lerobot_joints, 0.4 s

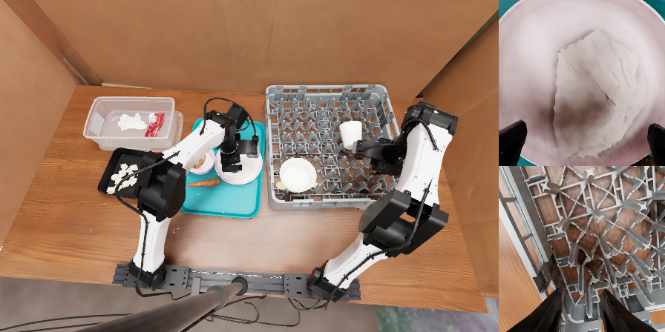R joints -26 116 113 -90 -3 -103, 344 -407 190, -1 3 -100, 98 -20 -1, 28. L joints -26 130 107 -62 6 56, 407 34 66, 1 -14 -99, -99 -11 0, 92. Camera 35 -36 872, 40 2 -92, 6 -100 1
{"right_j1.pos": -25.8, "right_j2.pos": 115.9, "right_j3.pos": 113.3, "right_j4.pos": -90.0, "right_j5.pos": -2.5, "right_j6.pos": -103.3, "right_grip.pos": 30, "left_j1.pos": -25.7, "left_j2.pos": 130.2, "left_j3.pos": 107.2, "left_j4.pos": -62.3, "left_j5.pos": 6.5, "left_j6.pos": 56.4, "left_grip.pos": 99}

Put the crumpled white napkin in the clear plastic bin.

{"right_j1.pos": -25.8, "right_j2.pos": 115.9, "right_j3.pos": 113.3, "right_j4.pos": -90.0, "right_j5.pos": -2.5, "right_j6.pos": -103.3, "right_grip.pos": 29, "left_j1.pos": -25.5, "left_j2.pos": 132.6, "left_j3.pos": 102.0, "left_j4.pos": -56.5, "left_j5.pos": 6.3, "left_j6.pos": 58.2, "left_grip.pos": 99}
